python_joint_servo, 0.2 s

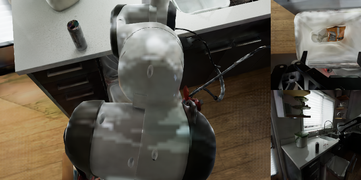R joints -6 -12 -10 -135 -10 113 -16, 399 -148 104, -20 -7 -98, -9 99 -6, 84. Camera -47 -1 855, 41 -5 -91, -13 -99 0
arm.servo_j([-0.102, -0.211, -0.181, -2.354, -0.176, 1.980, -0.287])
arm.gripper.move(0.084)

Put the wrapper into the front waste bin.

arm.servo_j([-0.071, -0.104, -0.157, -2.250, -0.123, 2.015, -0.260])
